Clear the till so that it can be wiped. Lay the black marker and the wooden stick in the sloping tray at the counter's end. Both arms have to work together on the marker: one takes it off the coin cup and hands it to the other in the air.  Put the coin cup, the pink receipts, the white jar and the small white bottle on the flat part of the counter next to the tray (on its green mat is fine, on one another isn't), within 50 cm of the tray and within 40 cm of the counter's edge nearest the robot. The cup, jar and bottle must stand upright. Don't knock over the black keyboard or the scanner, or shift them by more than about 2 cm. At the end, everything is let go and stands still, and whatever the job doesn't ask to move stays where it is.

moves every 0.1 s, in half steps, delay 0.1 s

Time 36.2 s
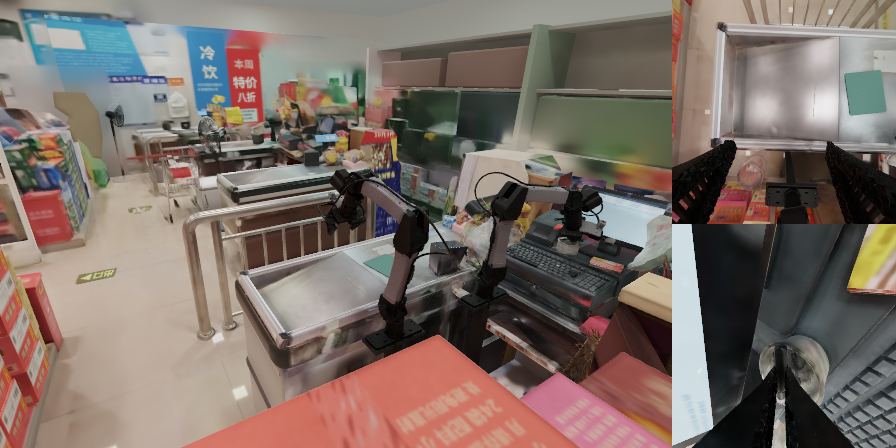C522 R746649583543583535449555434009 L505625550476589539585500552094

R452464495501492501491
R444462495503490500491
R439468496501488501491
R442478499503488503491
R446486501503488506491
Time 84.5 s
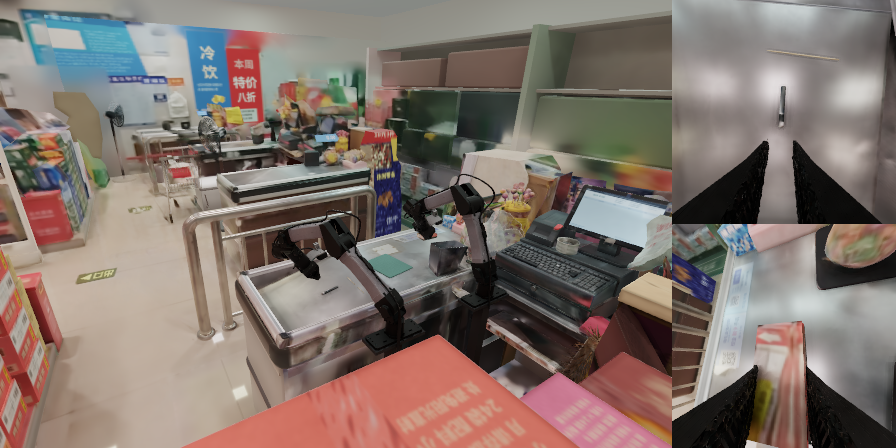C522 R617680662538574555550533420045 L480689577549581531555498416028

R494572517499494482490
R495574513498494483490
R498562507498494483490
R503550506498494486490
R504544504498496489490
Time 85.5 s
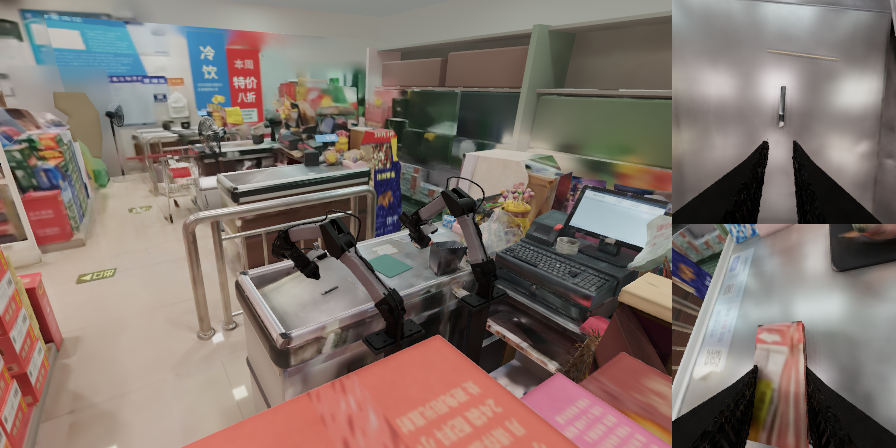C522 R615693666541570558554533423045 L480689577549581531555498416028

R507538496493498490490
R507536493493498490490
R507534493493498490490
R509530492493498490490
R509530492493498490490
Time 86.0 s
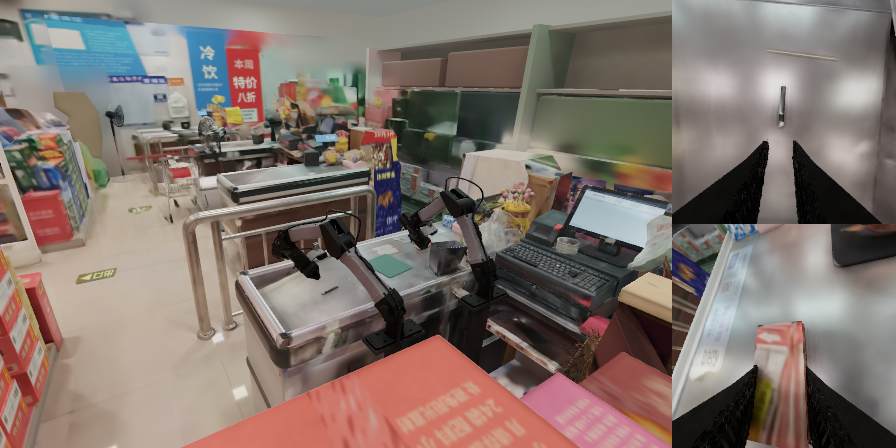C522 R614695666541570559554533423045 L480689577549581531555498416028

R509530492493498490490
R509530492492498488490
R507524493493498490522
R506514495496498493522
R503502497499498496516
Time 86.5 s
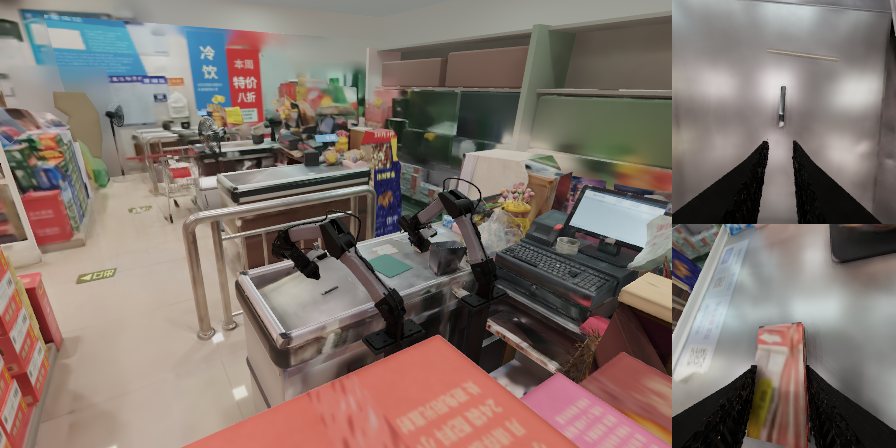C522 R615698666543570557555530422058 L480689577549581531555498416028

hold
hold
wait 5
R496484496
R493468493
R503420492496496504500
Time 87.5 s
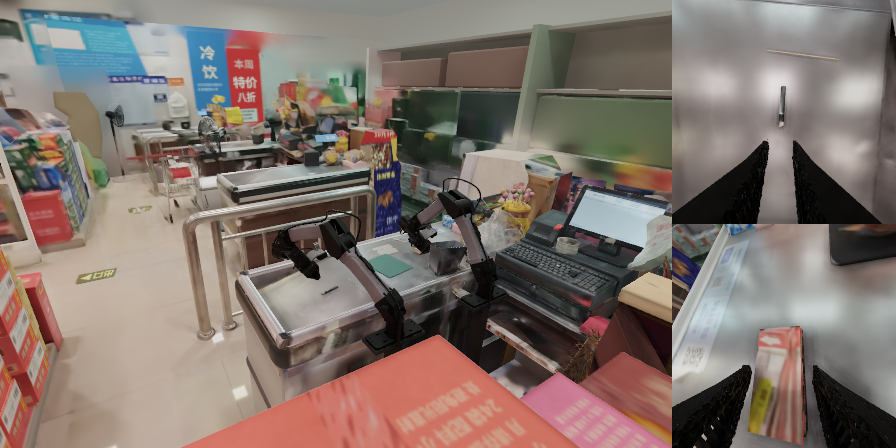C522 R615698665544569557557528423066 L480689577549581531555498416028

R514374492494492508500
R526346492492488512500
R530338494492484515500
R544362489490482512500
R549388476484480512500
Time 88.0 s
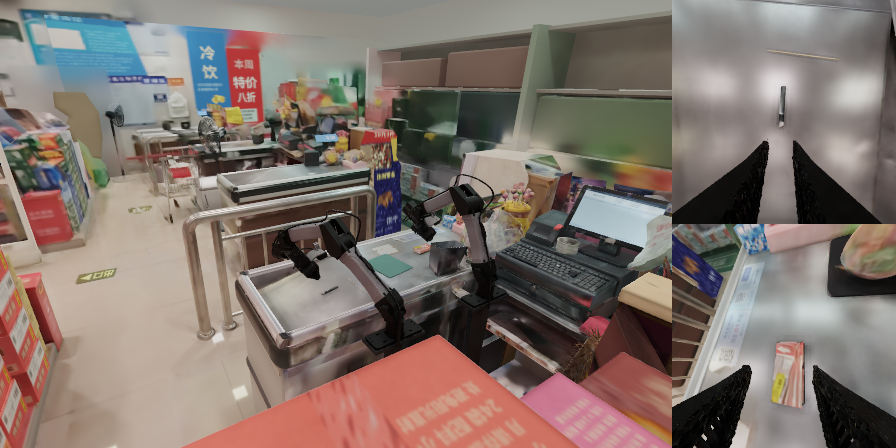C522 R618679664538571559560530426066 L480689577549581531555498416028

R549402465483478511527
R548402458483478511527
R550404451484476512514
R553408445485476514500
R556412440485476514500
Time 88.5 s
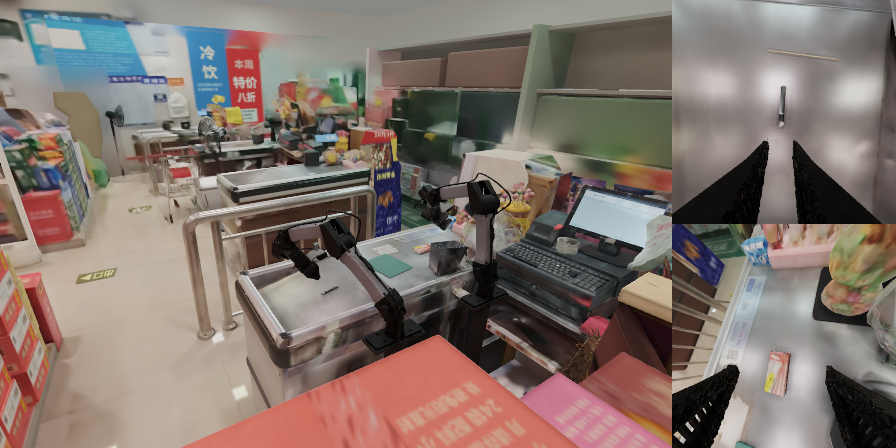C522 R629662659530576557566526430092 L480689577549581531555498416028

R560416436485474514500
R559428431487474512500
R555436433488474511500
R539450442491476511500
R538458440491476511500
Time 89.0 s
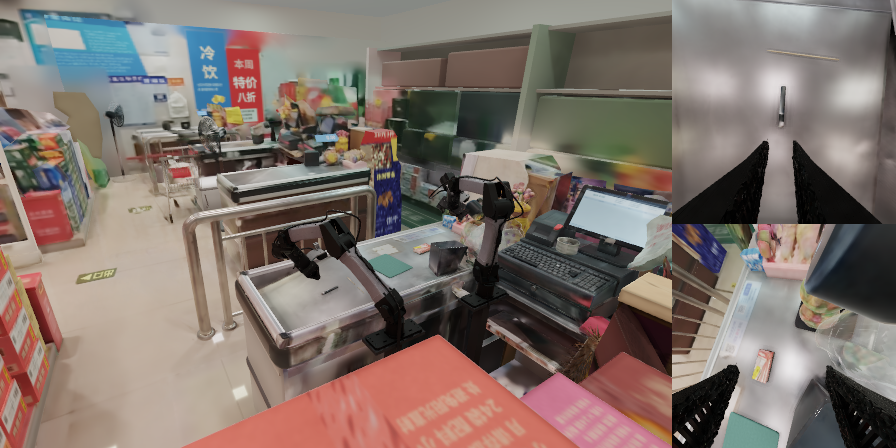C522 R643648650521580556572526435092 L480689577549581531555498416028

R542462439491476511500
R550458434494476511500
R553458431495476510500
R551460431498474510500
R548466434498472510500
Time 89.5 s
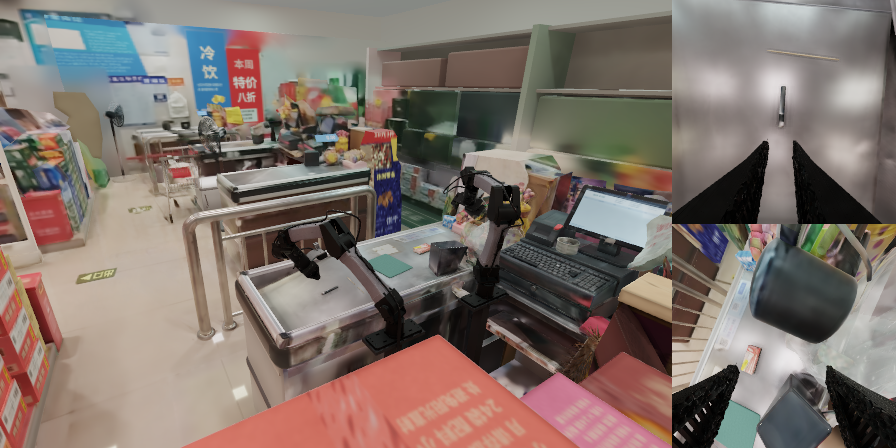C522 R657641641516582554576525440092 L480689577549581531555498416028

R524476450498474510500
R524476453501472507500
R529474451504472507500
R534470452507474507500
R541466448510474505500
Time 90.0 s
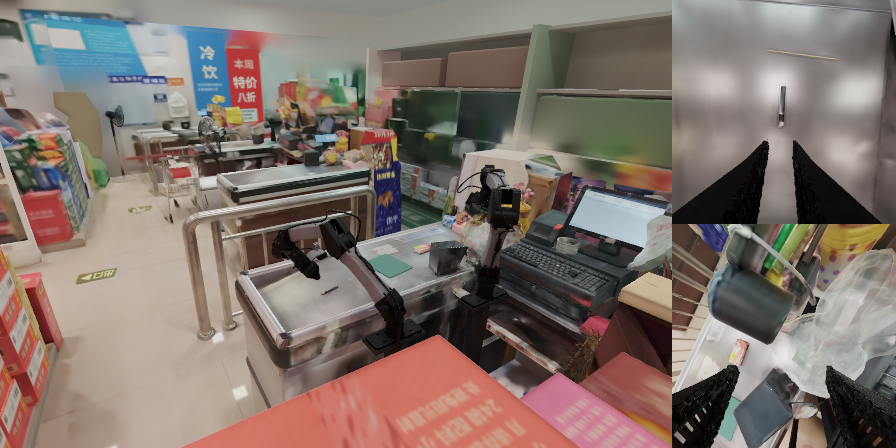C522 R669638632512584553581523446092 L480689577549581531555498416028

R536466450513470505500
R525468460513472505500
R525466460517470503500
R528464460520470501500
R520462468520472501500
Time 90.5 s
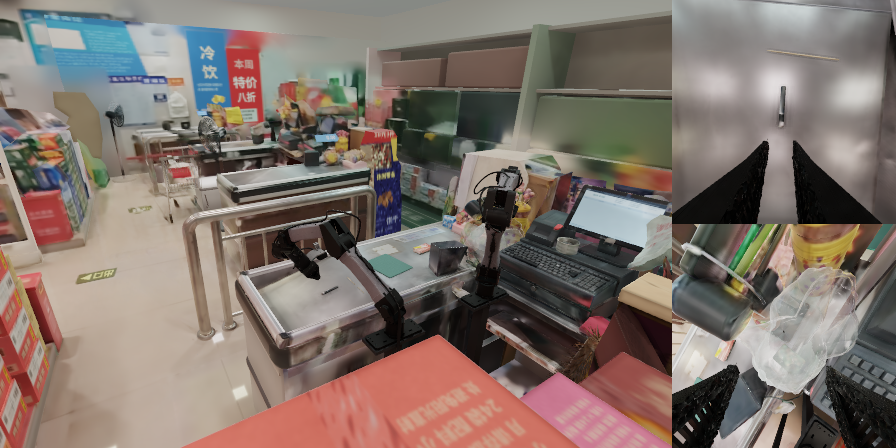C522 R682637624509584554584522451092 L480689577549581531555498416028

R524462467523472498500
R527460467527470497500
R521462472526474498500
R527464470527474497500
R525468471528472495500
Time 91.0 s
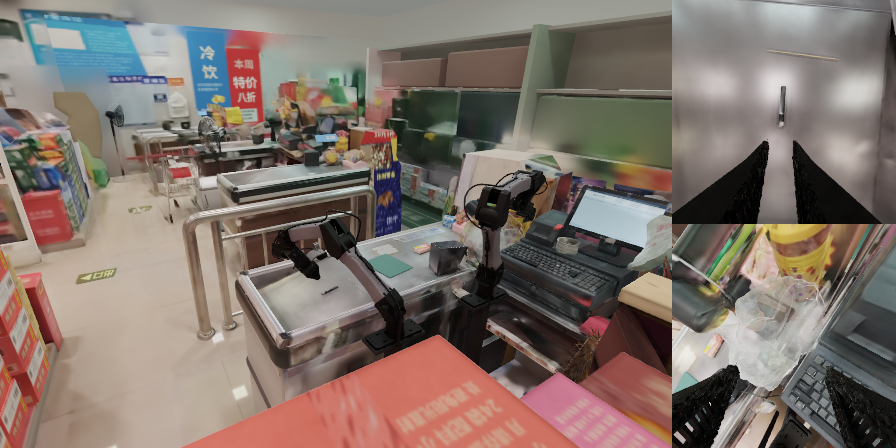C522 R696636614508580559588522458092 L480689577549581531555498416028

R524468475528474498500
R531470471531476495500
R529470470534474493500
R526466473536476491500
R531468466537478490500
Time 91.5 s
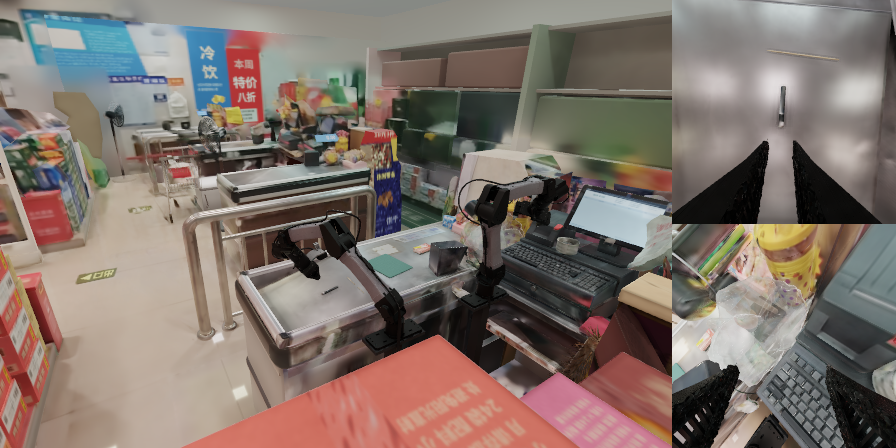C522 R707637604507575566591521466092 L480689577549581531555498416028

R529468467539478489500
R534468463540480487500
R535468459543484485500
R533466459545484480500
R525464468543486482500
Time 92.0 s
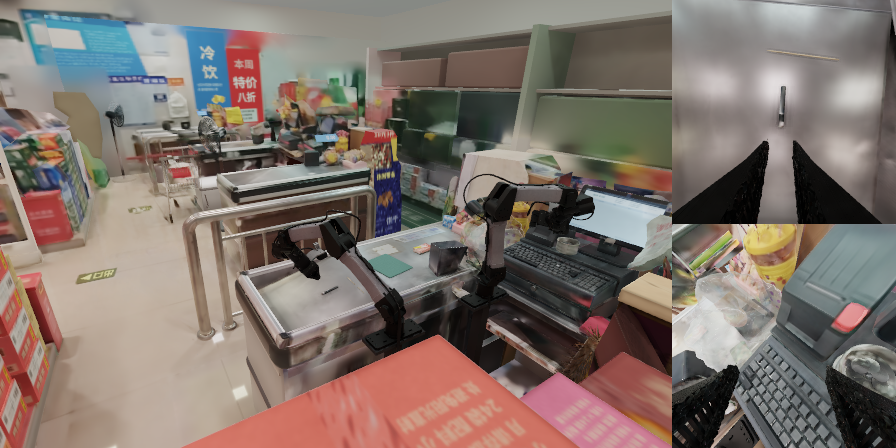C522 R719640592508566575594519473092 L480689577549581531555498416028

R522464471543488482500
R524464473545492480500
R529466467547496480500
R535468462547498480500
R541472462550500478500
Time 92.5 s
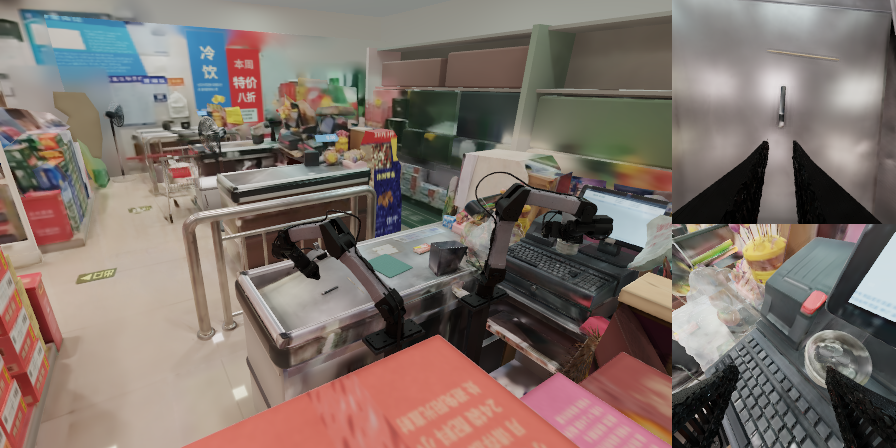C522 R726644582511554583597513479092 L480689577549581531555498416028

R545472463552504476500
R544468470550506475500
R530456486542506480500
R527454491539508483500
R527452491537510484500
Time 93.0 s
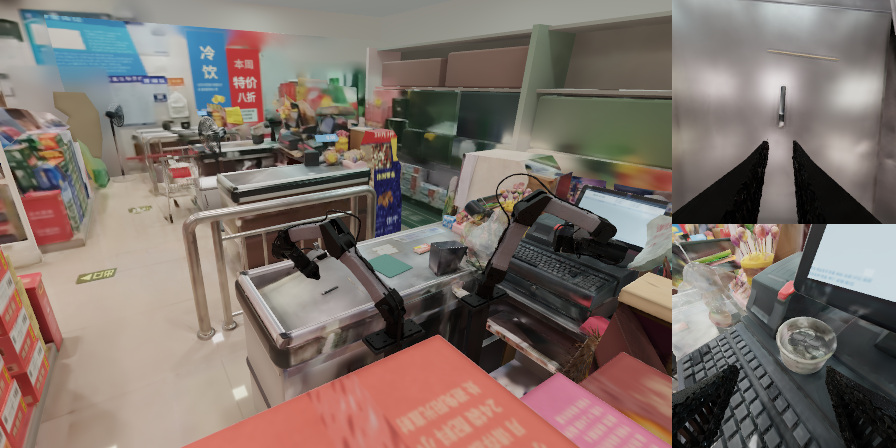C522 R734650574514540591598506482092 L480689577549581531555498416028

R530460488537512490500
R532464487536514491500
R526460490533514494500
R523456495531514495500
R524458497528514495500
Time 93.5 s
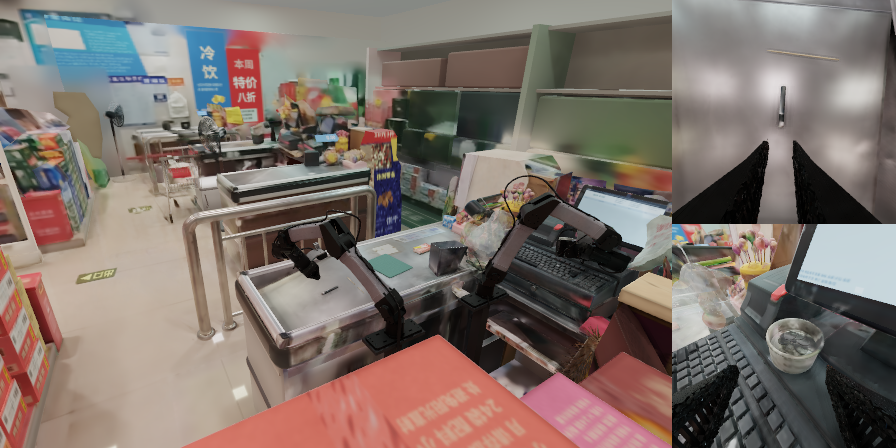C522 R737651572517530594598499482092 L480689577549581531555498416028

R527462500528514498500
R524466499526512498500
R521468502525512501500
R518468505524512502500
R515468505524512505500
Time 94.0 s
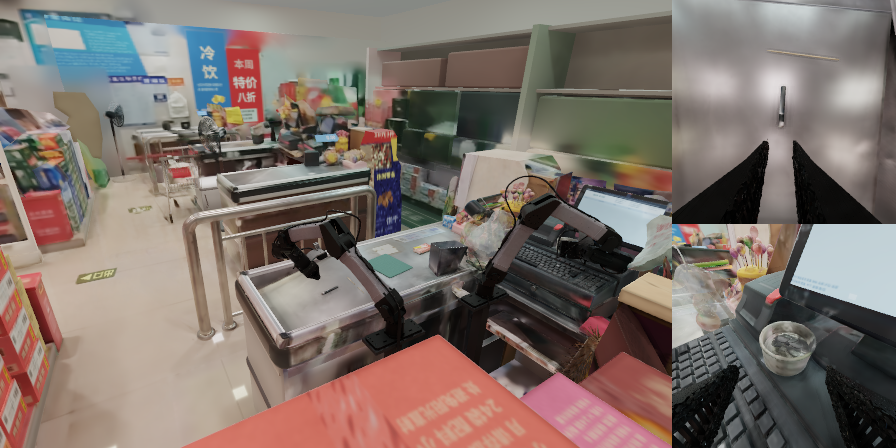C522 R740651572520527594598496480092 L480689577549581531555498416028

R511466506524510505500
R508458506524508502500
R505456506524508502500
R504458507524506502500
R504458507523506504500
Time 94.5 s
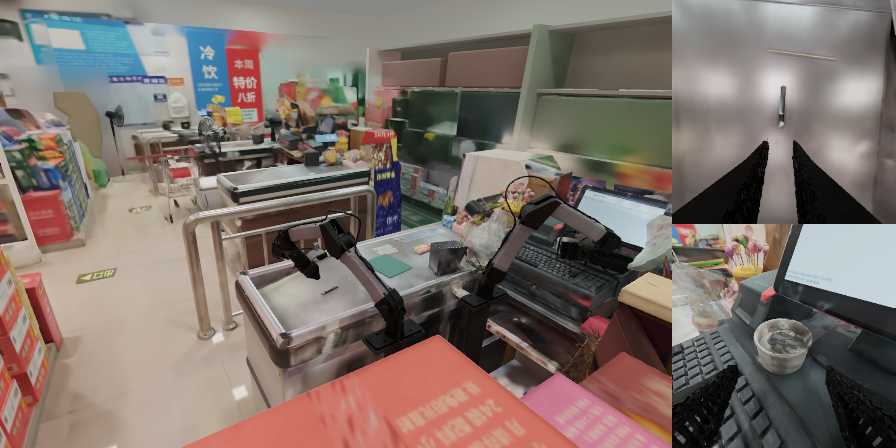C522 R741652572522527594598497478092 L480689577549581531555498416028

R503460506521506502500
R503466506517506503500
R503472503514504503500
R501478501510502502500
R499484501
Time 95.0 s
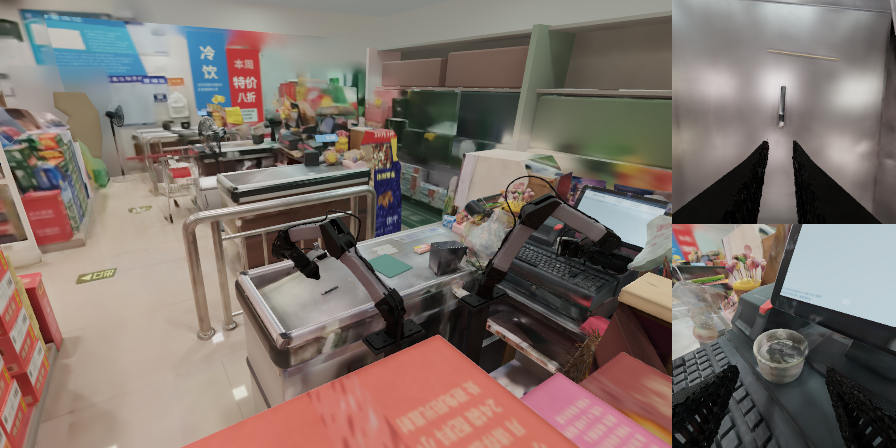C522 R741648573524519595597500476092 L480689577549581531555498416028

R503492500
hold
hold
hold
R501504499
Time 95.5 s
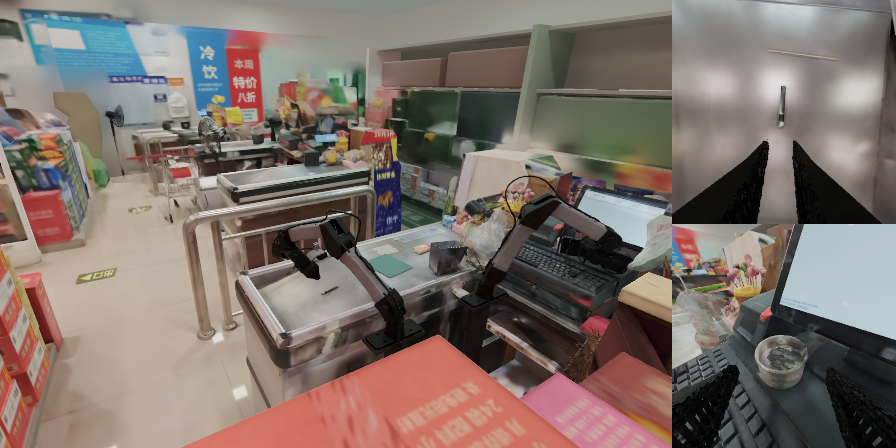C522 R741646573524517596597501475092 L480689577549581531555498416028

R500506500
R500506500
R500506500
R500506500
R500506500
R500506500
R500506500
R500506500
R500504500
R493506501497502500500
R487508504
R476508509497504500500
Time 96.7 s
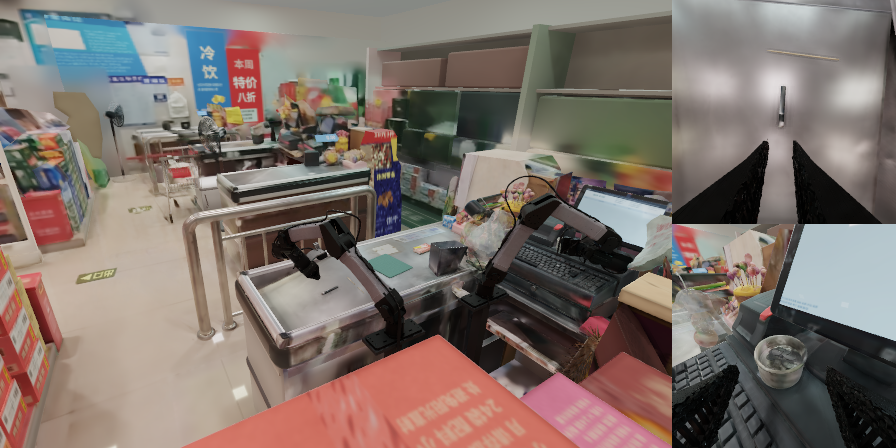C522 R741647573524517596597501475092 L480689577549581531555498416028

R470498512495504494500
R474488516493504490500
R485486514493504490500
R498494513495502491500
R507500510496502493500
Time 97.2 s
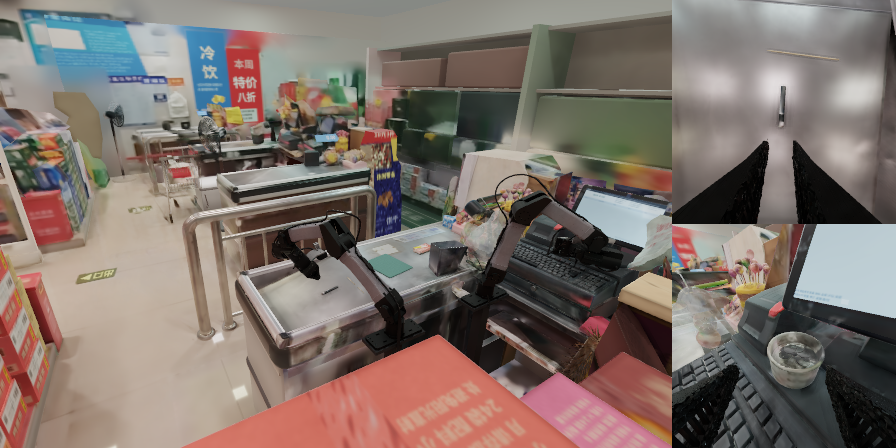C522 R736649576525518595596502474092 L480689577549581531555498416028

R514504509496502493500
R514504509496500493500
R517502509497500491500
R517502509497500491500
R519508509499500493500
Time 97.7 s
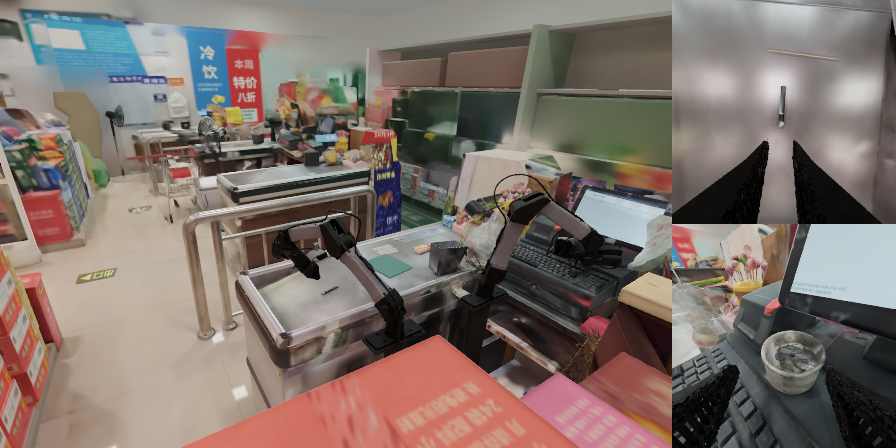C522 R739651578525518595597502474092 L480689577549581531555498416028

R518508508497500494500
R515506505497500494500
R514510506
R514514506
R511514506
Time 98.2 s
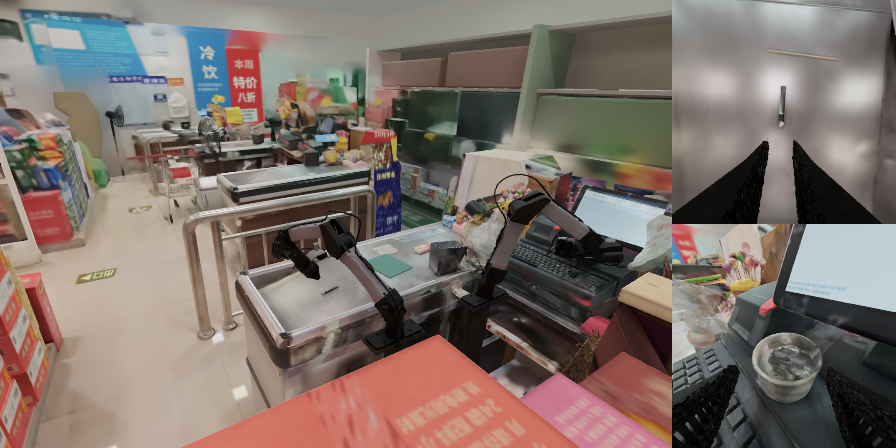C522 R741651580525518595597501475092 L480689577549581531555498416028

R512514508
R514512506500500497500
R510510505
R510506502
R507504499
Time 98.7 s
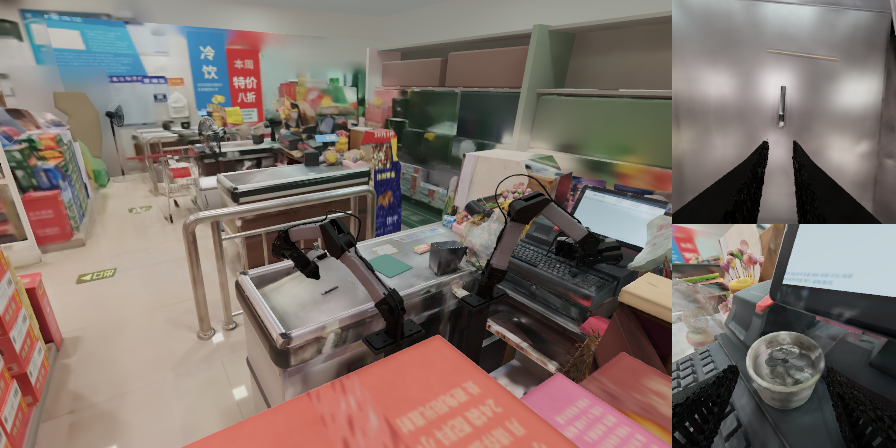C522 R742653582524518596597502476092 L480689577549581531555498416028

R504504499
R504504499
R504504499
R503504500
R500504500
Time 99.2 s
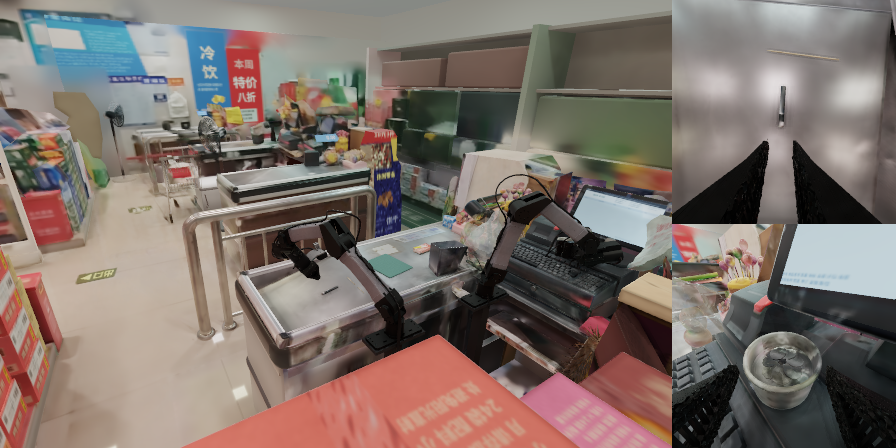C522 R743653581524517595597501475092 L480689577549581531555498416028

hold
hold
hold
hold
R501502504
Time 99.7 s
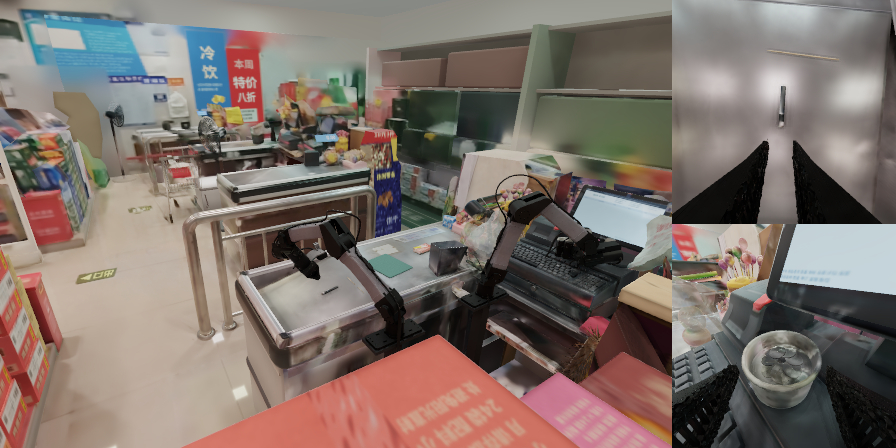C522 R743654581524517595597500475092 L480689577549581531555498416028

R503502509
R504502510
R507498510
R507494510
R507492510
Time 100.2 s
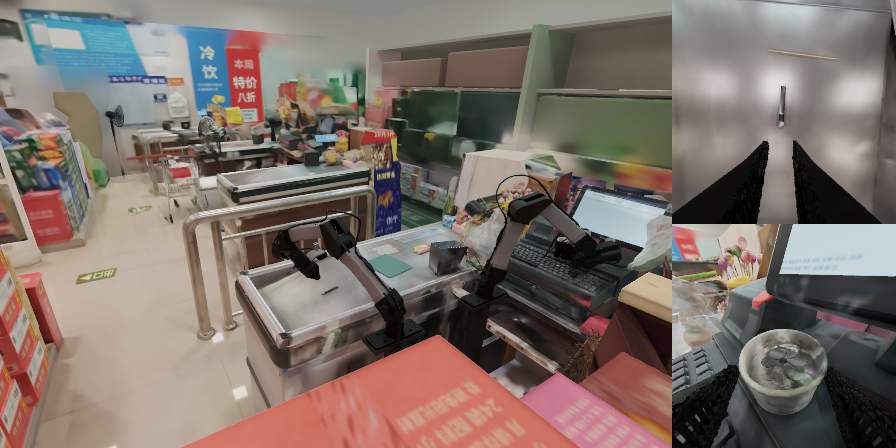C522 R743655583523517596597503476092 L480689577549581531555498416028

R507490510497502494500
R507486510497502494500
R505486512496502496500
R505486512
R504486510
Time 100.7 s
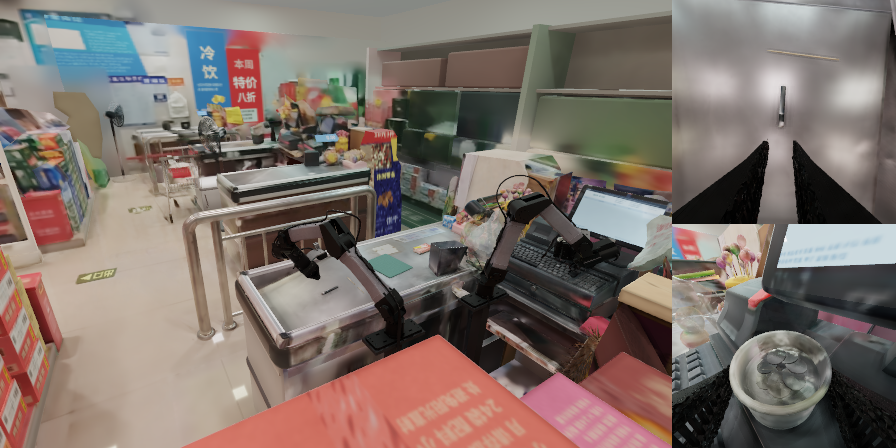C522 R744656586523516596597502476092 L480689577549581531555498416028

R503486506496504496500
R503488503496504496500
R501488501496504496500
R503488500496504496500
R503488500496502496500
